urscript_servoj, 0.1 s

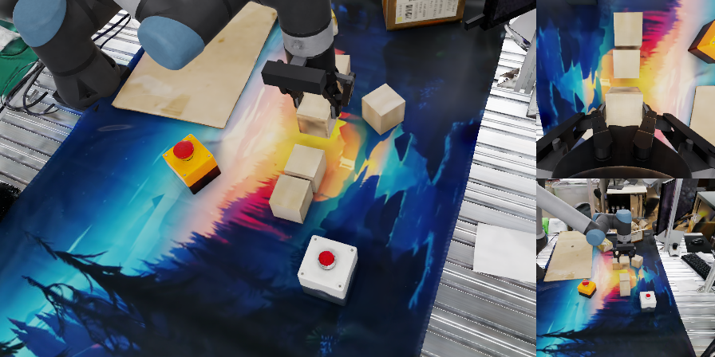R joints -190 -70 104 -123 -90 76, 583 31 120, 0 0 -100, -100 -7 0, 54. Camera 853 -436 770, -37 39 -84, 88 45 -18
servoj([-3.3190, -1.2303, 1.8098, -2.1463, -1.5697, 1.3199])
rq_move(92)

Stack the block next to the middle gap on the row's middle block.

servoj([-3.4048, -1.2289, 1.8039, -2.1422, -1.5701, 1.2345])
rq_move(212)
